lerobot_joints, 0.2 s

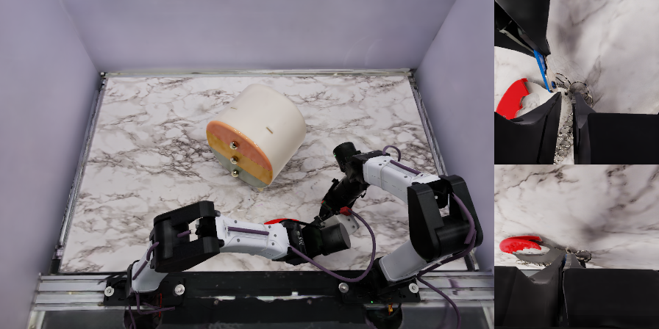R joints 14 90 46 -48 -19 51, 184 -171 34, -11 31 -94, -60 -77 -19, 3. L joints -82 116 76 -17 -24 -14, 132 -138 29, 48 -42 -77, -82 -54 -22, 15. Camera -164 38 965, 49 0 -87, -1 -100 0
{"right_j1.pos": 14.3, "right_j2.pos": 89.7, "right_j3.pos": 46.3, "right_j4.pos": -47.5, "right_j5.pos": -18.7, "right_j6.pos": 50.9, "right_grip.pos": 3, "left_j1.pos": -81.8, "left_j2.pos": 116.3, "left_j3.pos": 75.6, "left_j4.pos": -17.0, "left_j5.pos": -24.1, "left_j6.pos": -13.9, "left_grip.pos": 16}

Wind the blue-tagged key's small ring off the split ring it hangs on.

{"right_j1.pos": 12.6, "right_j2.pos": 83.6, "right_j3.pos": 39.6, "right_j4.pos": -43.1, "right_j5.pos": -19.1, "right_j6.pos": 60.7, "right_grip.pos": 0, "left_j1.pos": -81.8, "left_j2.pos": 112.9, "left_j3.pos": 71.6, "left_j4.pos": -13.9, "left_j5.pos": -23.9, "left_j6.pos": -10.7, "left_grip.pos": 15}
